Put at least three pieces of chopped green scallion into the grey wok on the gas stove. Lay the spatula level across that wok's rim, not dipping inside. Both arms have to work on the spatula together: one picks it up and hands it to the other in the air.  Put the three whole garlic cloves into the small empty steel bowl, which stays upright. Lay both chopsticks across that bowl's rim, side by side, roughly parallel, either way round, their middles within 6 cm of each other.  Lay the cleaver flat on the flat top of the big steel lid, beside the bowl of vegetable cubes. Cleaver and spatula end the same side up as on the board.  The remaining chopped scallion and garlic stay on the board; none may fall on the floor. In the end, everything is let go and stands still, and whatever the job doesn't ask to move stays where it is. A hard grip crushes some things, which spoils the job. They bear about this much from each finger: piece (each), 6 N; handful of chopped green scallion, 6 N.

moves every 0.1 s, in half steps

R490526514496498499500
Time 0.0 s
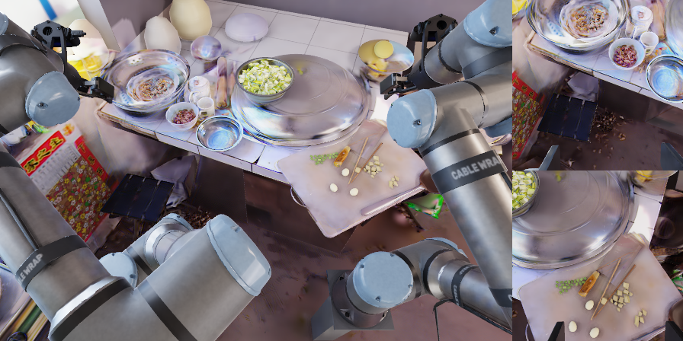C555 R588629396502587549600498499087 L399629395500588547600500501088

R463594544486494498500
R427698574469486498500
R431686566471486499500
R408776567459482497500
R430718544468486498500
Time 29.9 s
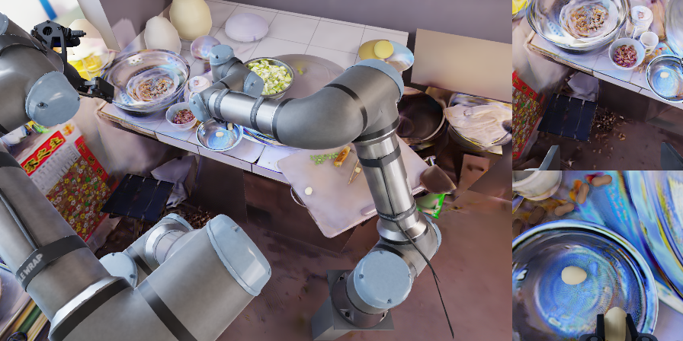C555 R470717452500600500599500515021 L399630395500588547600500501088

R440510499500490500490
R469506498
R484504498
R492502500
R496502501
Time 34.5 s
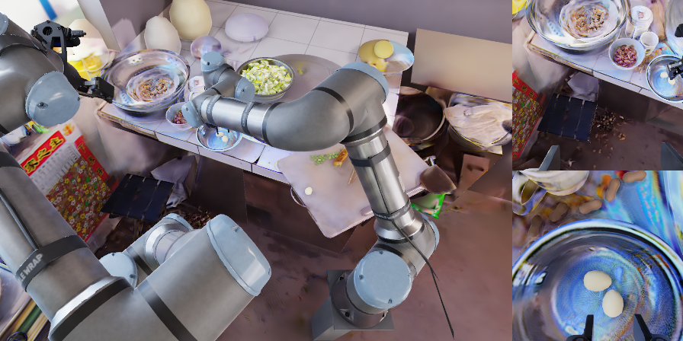C555 R465722452500600500598500518039 L399630395500588547600500501088

R502454501
R502466501
R502478501
R502490501
R502496501
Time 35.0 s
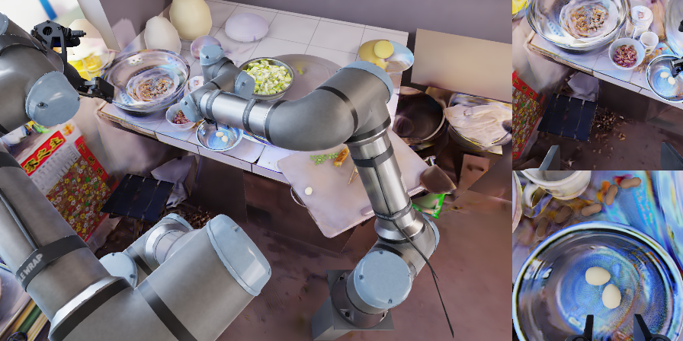C555 R465716452500600500598500518039 L399630395500588547600500501088

hold
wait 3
R505502497
R520498487500506500500
R542494474500514500500
R572488455500522500500
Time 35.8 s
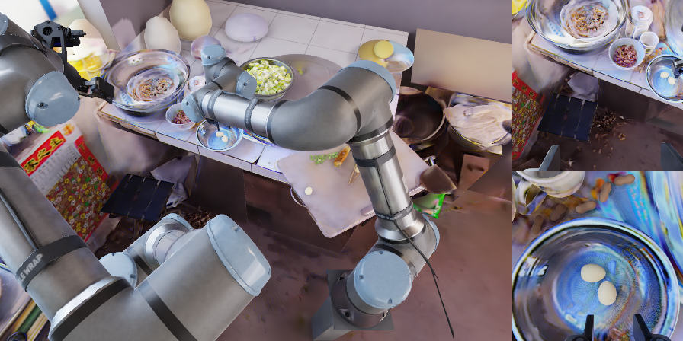C555 R467716451500600500599500516039 L399630395500588547600500501088

R602486436500532500500
R630486415500538500500
R656488395500546500500
R678494374500552500500
R696500355500556500500
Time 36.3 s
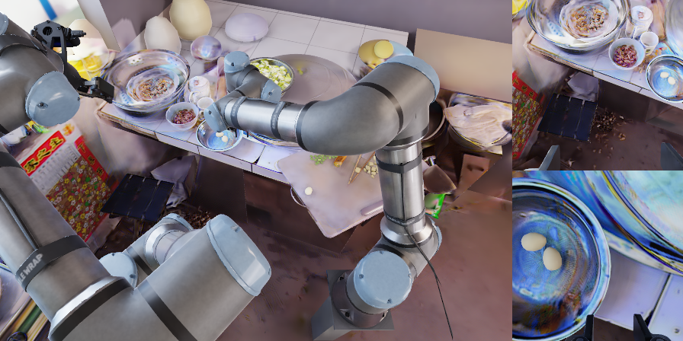C555 R487714438500600500600500495039 L399630395500588547600500501088

R706510339500560500500
R660512373500546500500
R662520367500546500500
R664528359500546500500
R673536347500548500500
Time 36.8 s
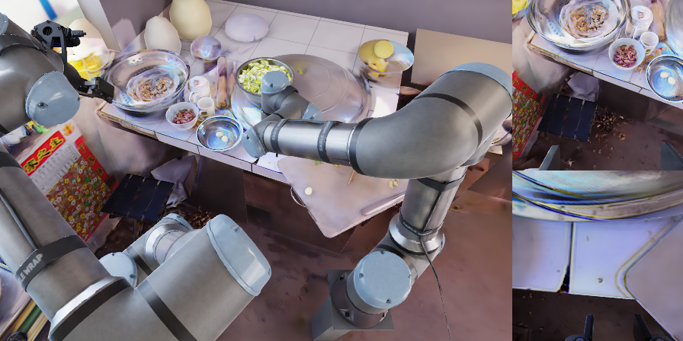C555 R514715417500600500595500469039 L399630395500588547600500501088

R675542340500550500500
R668546344500548500500
R648546357500542500500
R621542379500536500500
R590534410500526500500
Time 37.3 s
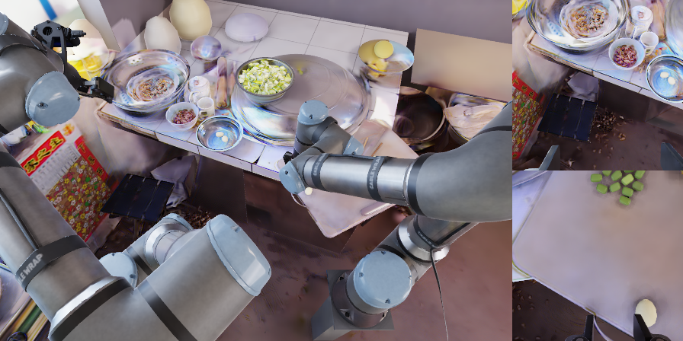C555 R537722395500600500585500448039 L399630395500588547600500501088

R557524441498518499500
R534514466498510499500
R517508482
R506504491
R503502495
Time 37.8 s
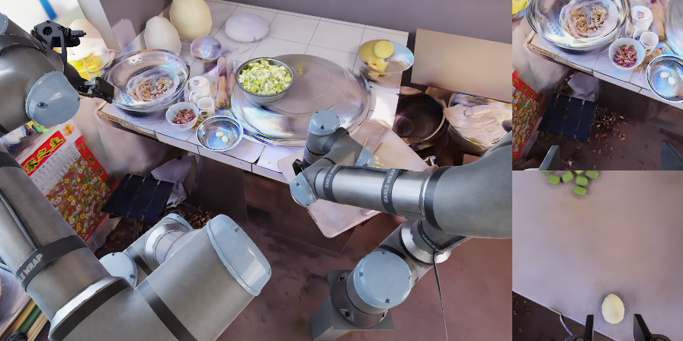C555 R543724389500600500582500443039 L399630395500588547600500501088

R501502496
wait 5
R499516502
R501544504
R503560505
R503552503
R504538501
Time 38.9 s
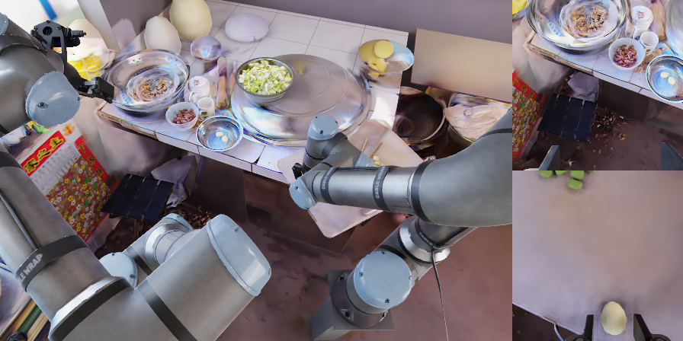C555 R543729389500600500582500443039 L399630395500588547600500501088

R502522501
R502512501
R502506501
hold
hold
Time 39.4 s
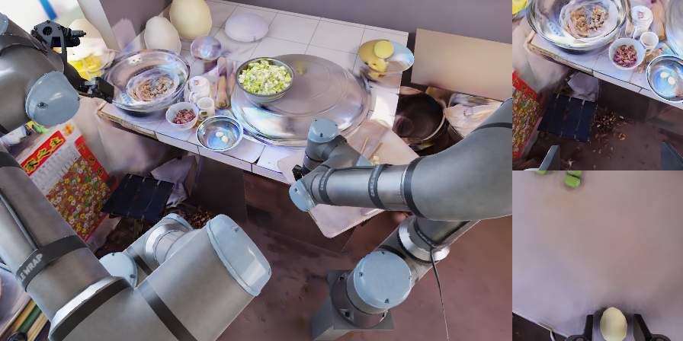C555 R543731389500600500582500443039 L399630395500588547600500501088

hold
R500500500500500500461
R500500500500500500461
R500498500500500500461
hold
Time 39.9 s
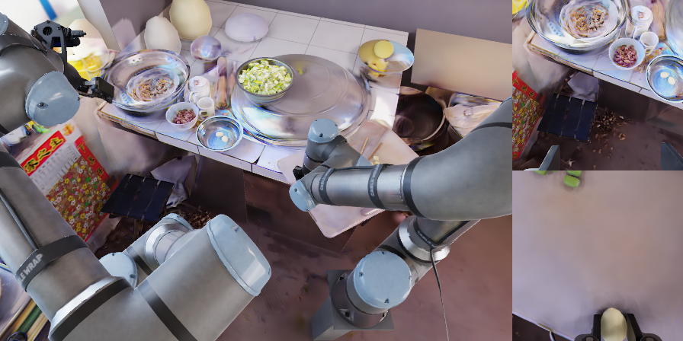C555 R544731389500600499582500443019 L399630395500588547600500501088

R500498500500500500473
R500498500500500500488
R498498501502500501489
R498498501502500501489
hold
hold
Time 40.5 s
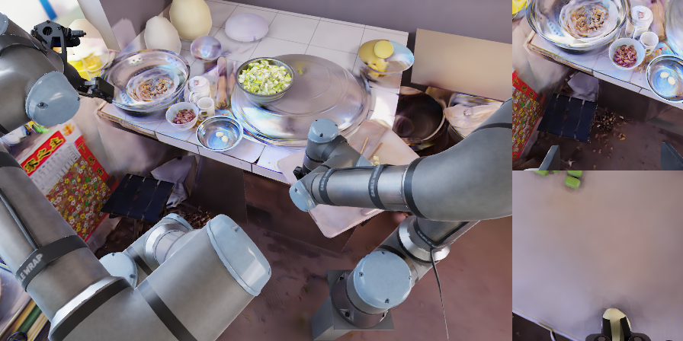C555 R543731389500600500582500443011 L399630395500588547600500501088

hold
hold
R500490500
R500478500
R502466499
R500458500
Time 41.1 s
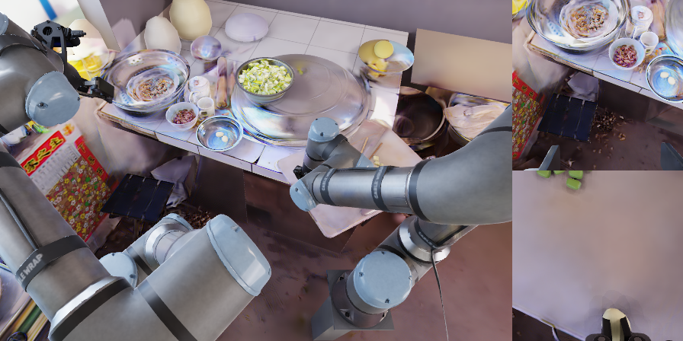C555 R543729389500600500582500443011 L399630395500588547600500501088

R500452500
R500462500
R500474500
R500484500
R499492502
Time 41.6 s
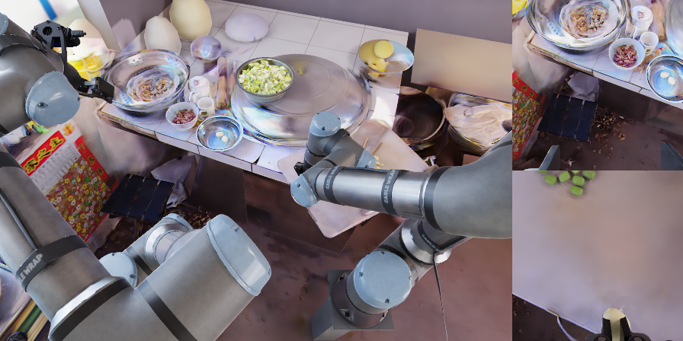C555 R543724389500600500582500443011 L399630395500588547600500501088

R499496502
hold
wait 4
R494498507500498500490
R475492524500492500490
R443482551500484500490
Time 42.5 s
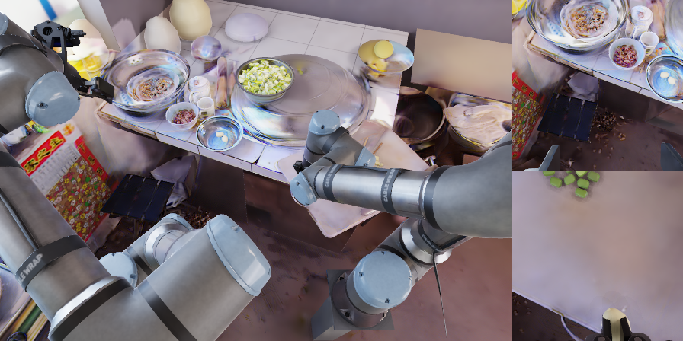C555 R543723390500600500582500443011 L399630395500588547600500501088

R405472585500472500490
R366462615498462499490
R330458643498452499490
R298458662498444499490
R338470627500456500490
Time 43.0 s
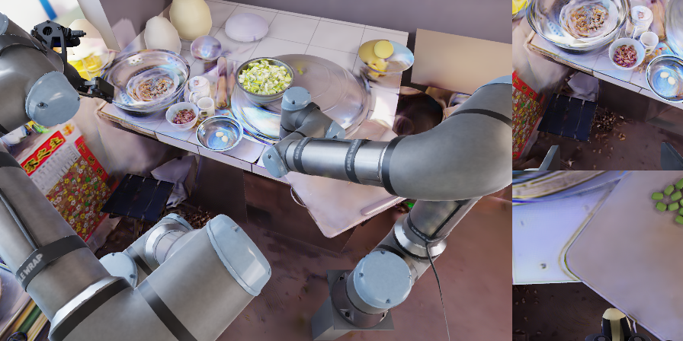C555 R522718408500600500592500462011 L399630395500588547600500501088

R320476632500452500490
R307484633500448500490
R285490641500442500490
R326496609500454500490
R321502606500452500490
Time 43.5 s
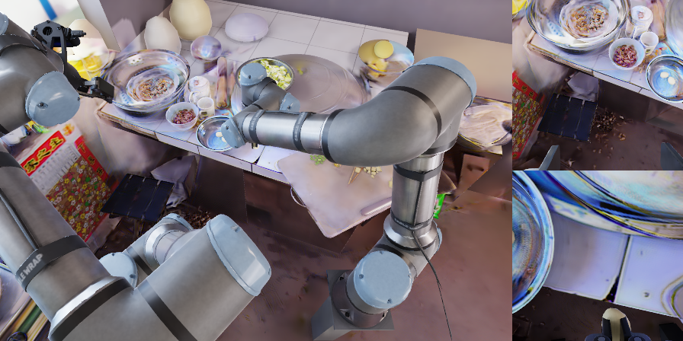C555 R494715428500600500599500487011 L399630395500588547600500501088

R323510598500452500490
R320516593500450500490
R327520584500452500490
R352522568500460500490
R388520549500470500490
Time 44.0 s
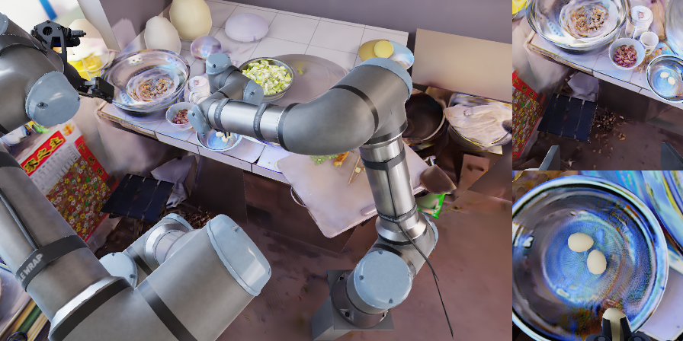C555 R469716442500600500599500511011 L399630395500588547600500501088

R426514530500480500490
R457510515500488500490
R478506506498494499490
R487504501
R494504498
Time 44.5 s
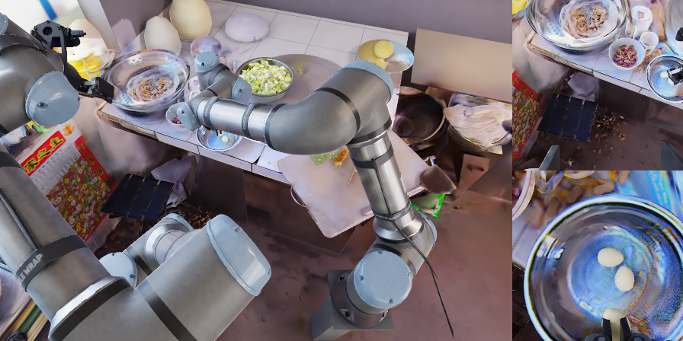C555 R462717445500600500598500518011 L399630395500588547600500501088

R496504499
R497504497
hold
hold
hold
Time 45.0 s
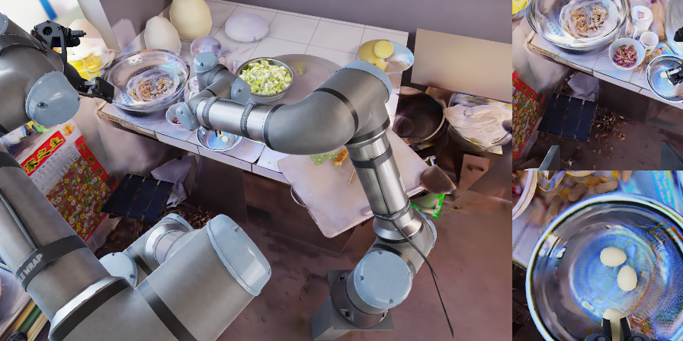C555 R461718445500600499598500518011 L399630395500588547600500501088

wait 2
R502530501
R502586499
R505614497
R505600497
R504572499
R502542499
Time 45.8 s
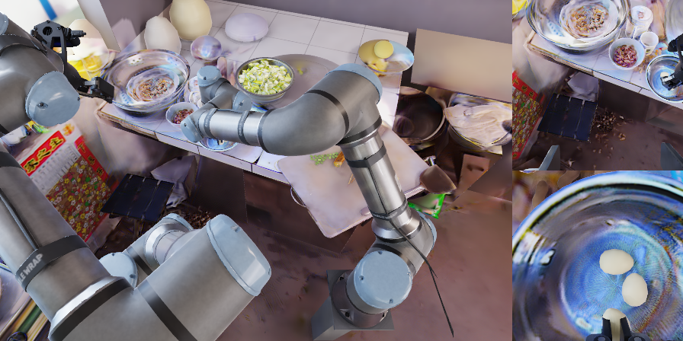C555 R462730444500600499598500518011 L399630395500588547600500501088

R502520501
R502510501
R502504501
hold
hold
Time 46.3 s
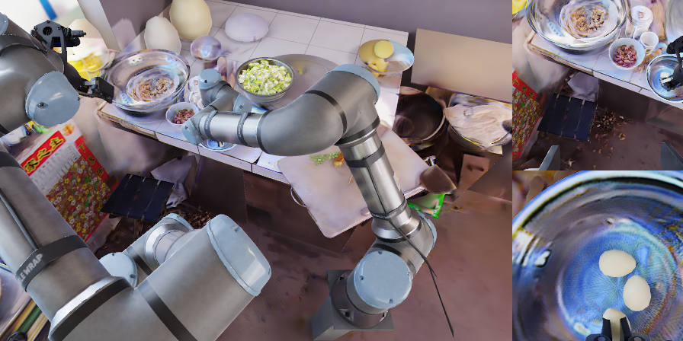C555 R462732444500600499598500518011 L399630395500588547600500501088

hold
R500498500500500500517
R500498500502500501517
R500498500502500501517
R499498502502500501517
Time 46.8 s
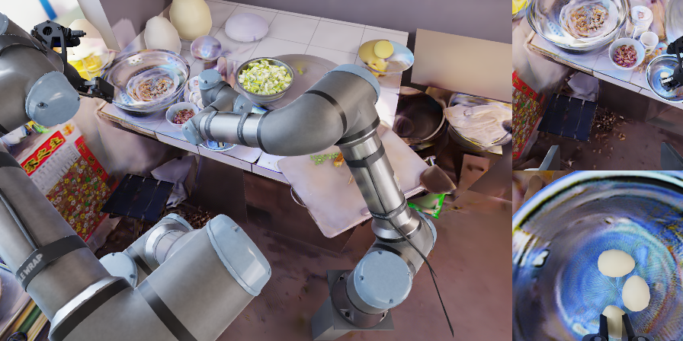C555 R462733444500600500598500518022 L399630395500588547600500501088

R498498501500500500512
R498496501
R498496499
hold
hold
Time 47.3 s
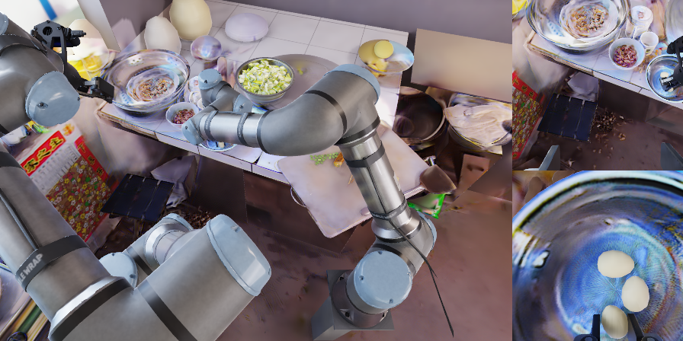C555 R462732444500600500598500518028 L399630395500588547600500501088

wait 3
R500490500
R500478500
R500466500
R500458500
R500454500
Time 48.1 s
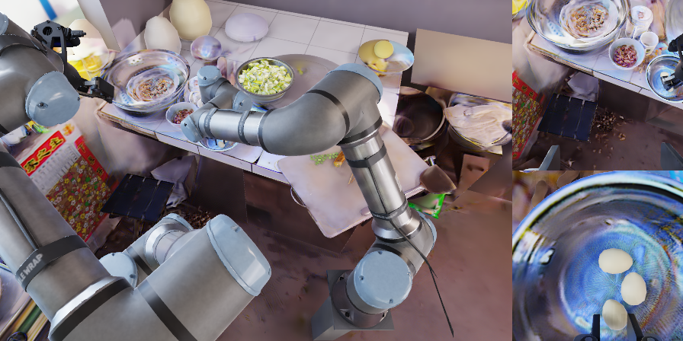C555 R462729444500600499598500518028 L399630395500588547600500501088

R500452500500500500488
R500450500500500500488
R500450500500500500488
R500450500
R500450500
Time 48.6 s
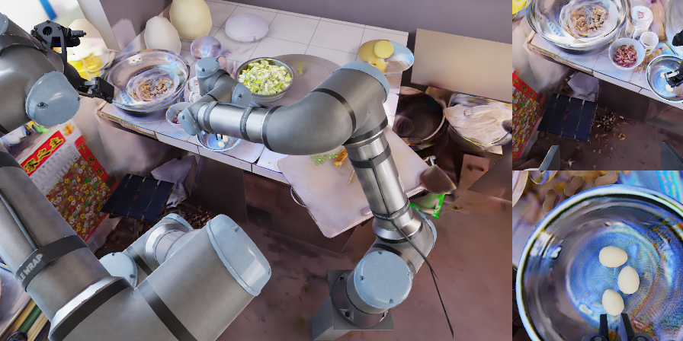C555 R462721444500600499598500518015 L399630395500588547600500501088

R502454501
R502468501
R501478502
R499488502
R499494502
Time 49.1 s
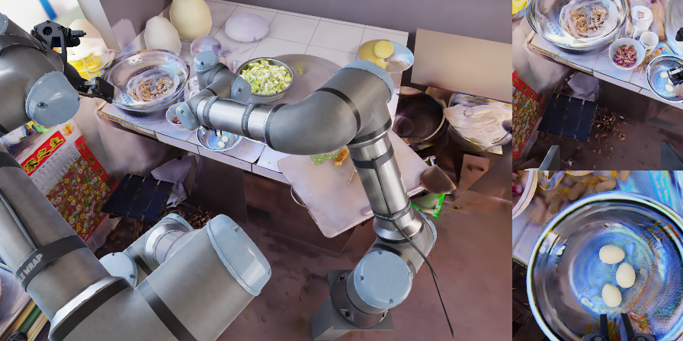C555 R462717444500600499598500518015 L399630395500588547600500501088

hold
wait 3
R525500509500502500500
R588498527500510500500
R684494549500522500500
R793492559500538500500
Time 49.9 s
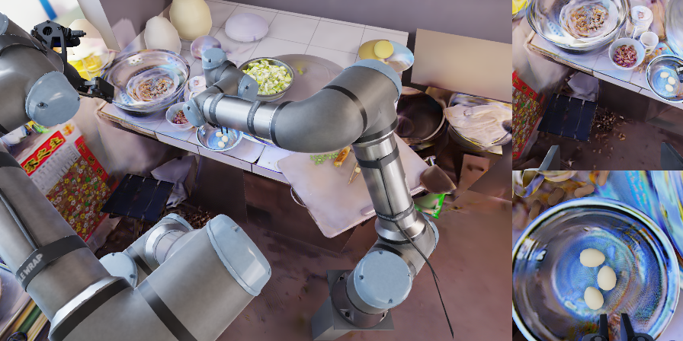C555 R471716447500600499599500514015 L399630395500588547600500501088

R758492548500534500500
R832492534500544500500
R754494518500532500500
R827496494501542498500
R751498488501532498500
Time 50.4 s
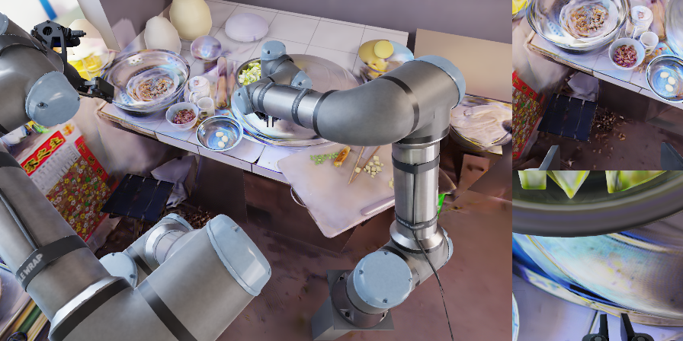C555 R515714453500600499600500494015 L399630395500588547600500501088

R822502455501544498500
R747504458500534500500
R800506420500544500500
R727506432500532500500
R763510396500540500500
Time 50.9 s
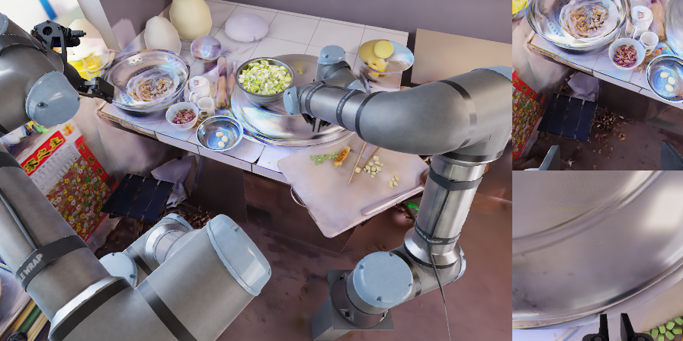C555 R557714445500600500597500474015 L399630395500588547600500501088

R694508415500530500500
R712512389500534500500
R699514381500534500500
R670514390500530500500
R622512416500522500500
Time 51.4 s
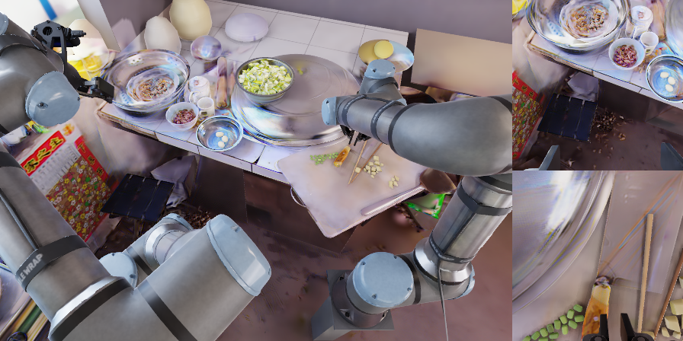C555 R588716430500600500591500458015 L399630395500588547600500501088

R572508447500512500500
R537506470500506500500
R519504484
R508502492
R503502495
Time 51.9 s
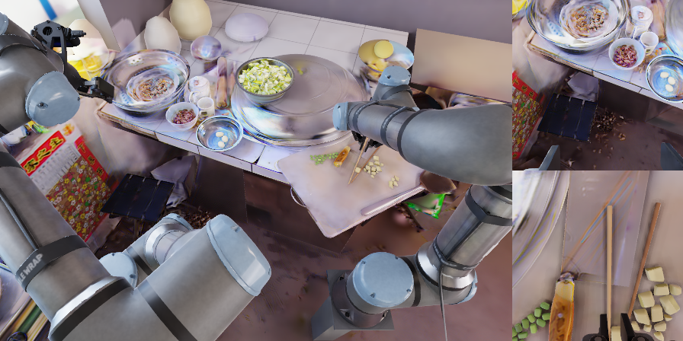C555 R594716425500600500589500454015 L399630395500588547600500501088

hold
hold
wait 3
R499512502
R498524501
R498530499
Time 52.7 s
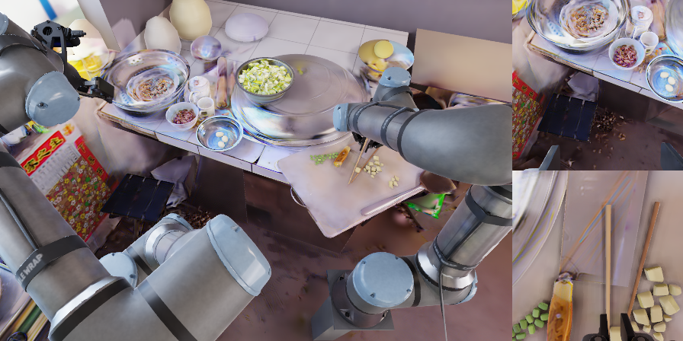C555 R595717425500600500589500454015 L399630395500588547600500501088

R498540499
R497544497
R499542498
R497544497
R497546497
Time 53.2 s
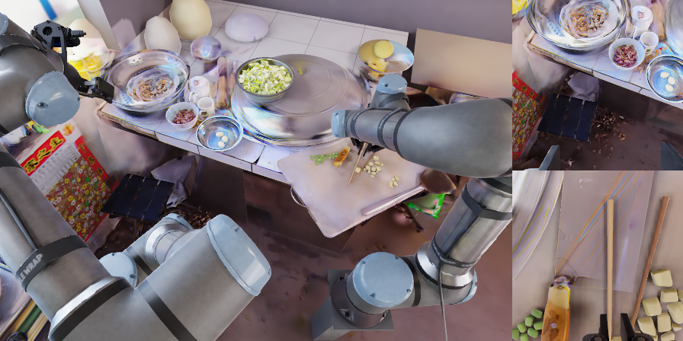C555 R594723425500600500589500454015 L399630395500588547600500501088

R497544497
R499540498
R499538498
R500534500
R500534500
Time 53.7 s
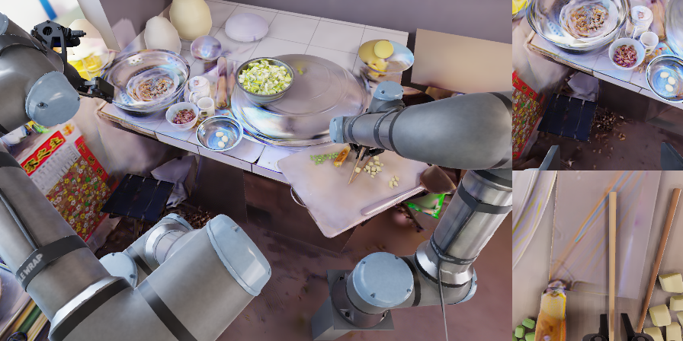C555 R594729424500600500589500454015 L399630395500588547600500501088

R500526500
R500518500
R500512500500500500484
R501506498500500500484
R501504498500500500484
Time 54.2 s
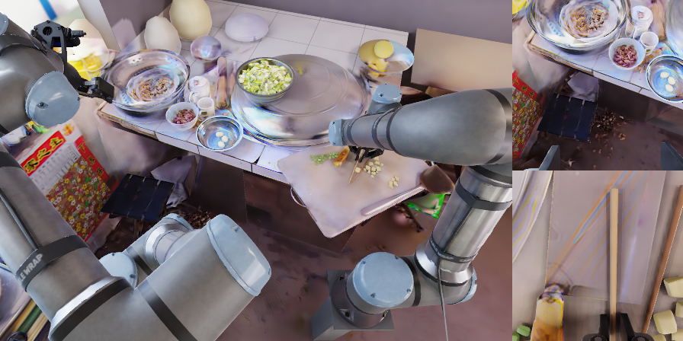C555 R594732424500600500589500454010 L399630395500588547600500501088

hold
R500500500500500500495
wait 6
R501488498
R501476498
R501464498
R499452502
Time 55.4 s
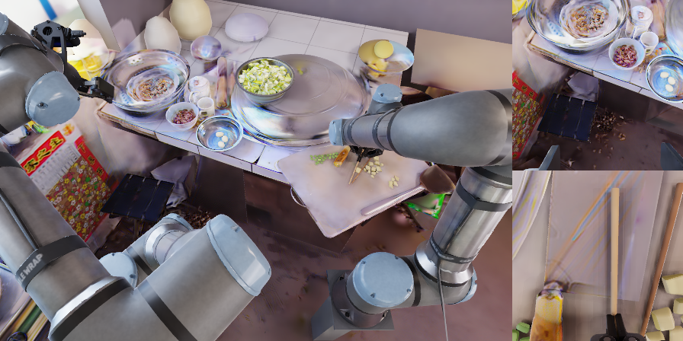C555 R594730424500600500589500454004 L399630395500588547600500501088

R499446502
R499444502
R499444502
R499444502
R499444502
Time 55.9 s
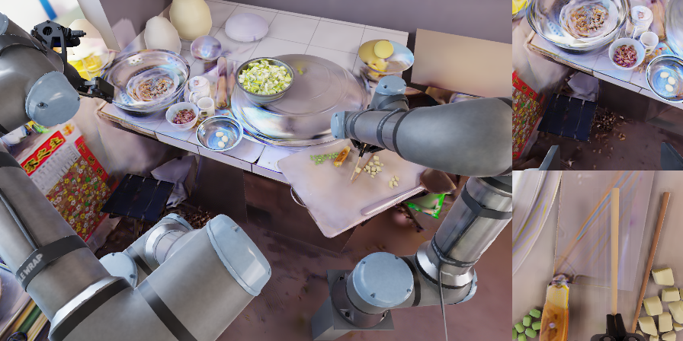C555 R594723424500600500589500454004 L399630395500588547600500501088

R499444502
R499444502
R499444502
R499444502
R499444502
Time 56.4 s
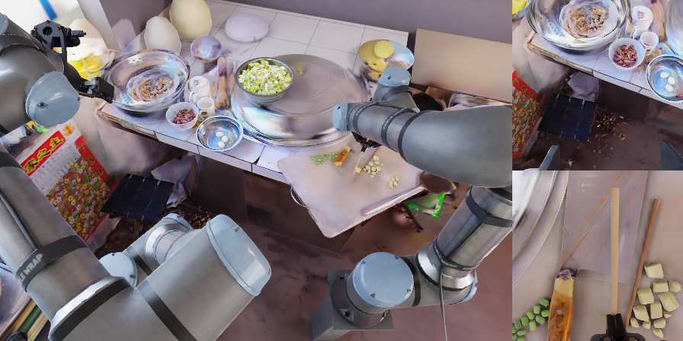C555 R594716424500600500589500454004 L399630395500588547600500501088

R499444502
R499456502
R499466502
R499478502
R500486500
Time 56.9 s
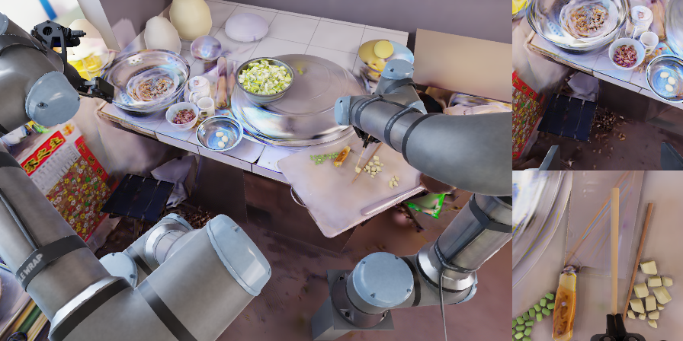C555 R594710424500600500589500454004 L399630395500588547600500501088

R500490500
R500492500
R499494502
R499496502
hold
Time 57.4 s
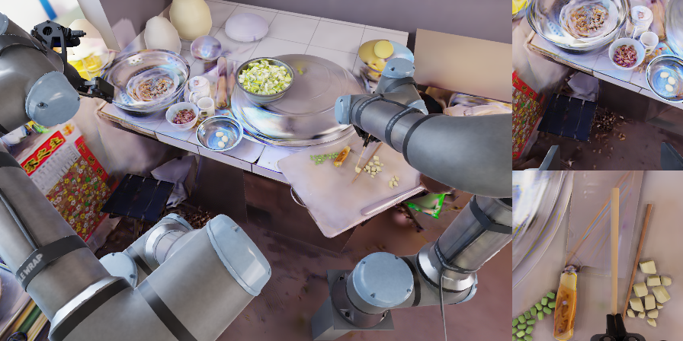C555 R594709424500600500589500454004 L399630395500588547600500501088

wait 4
R495500503
R484500512500504500496
R467498531500508500496
R444496549500514500496
R418496569498520499496
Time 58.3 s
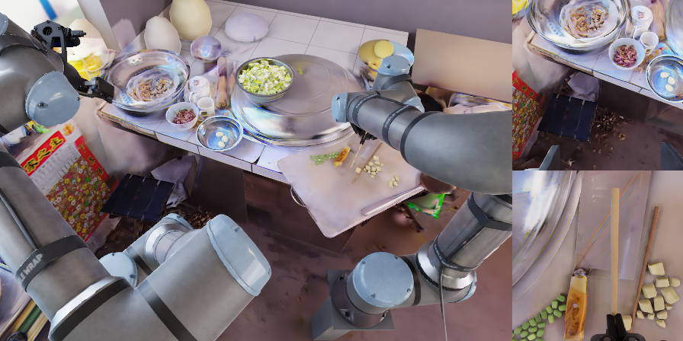C555 R592709427500600500588500452004 L399630395500588547600500501088

R391496585498524499496
R364496598498530501496
R337498608499534502496
R311498613499538502496
R284502612499542502496
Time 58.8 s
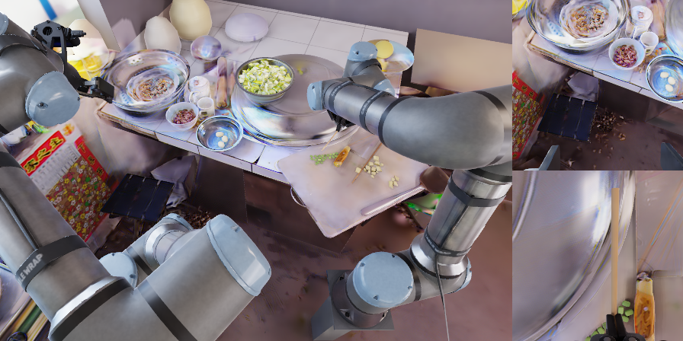C555 R569708443500600500579500438004 L399630395500588547600500501088

R263504607500544500496
R312506578500534500496
R298508568498536499496
R283512560498538499496
R256516555498542499496
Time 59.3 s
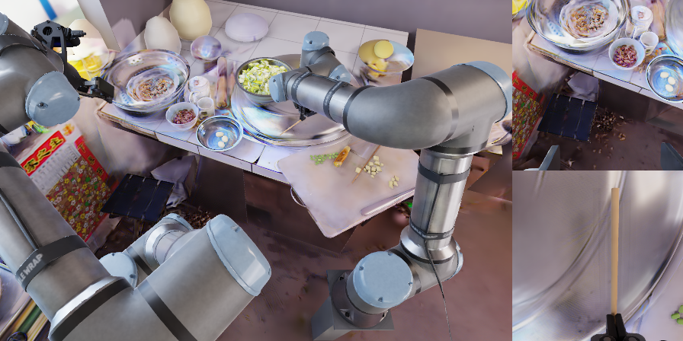C555 R537708456499600500565501424004 L399630395500588547600500501088

R303514541500534500496
R289518531499534502496
R280520518499536502496
R262524509498538501496
R250528498498540501496
